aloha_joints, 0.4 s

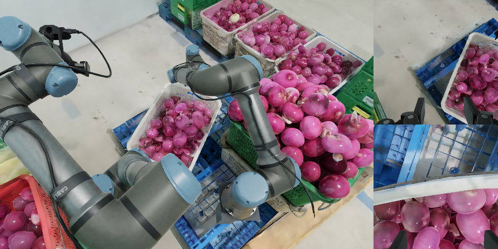R joints -67 -151 -68 -54 92 56, 752 -88 360, -5 -2 -100, -54 -84 4, 88. L joints -45 -55 -111 -85 72 41, 376 338 910, 46 -1 -89, 0 -100 1, 50. Camera -184 -49 1496, 50 0 -87, -1 -100 -1
[-0.782, -0.958, -1.934, -1.484, 1.253, 0.723, 0.57, -1.169, -2.634, -1.180, -0.948, 1.602, 0.971, 1.00]

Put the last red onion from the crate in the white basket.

[-0.782, -0.958, -1.934, -1.484, 1.253, 0.723, 0.57, -1.431, -2.513, -1.054, -1.273, 1.609, 0.948, 1.00]
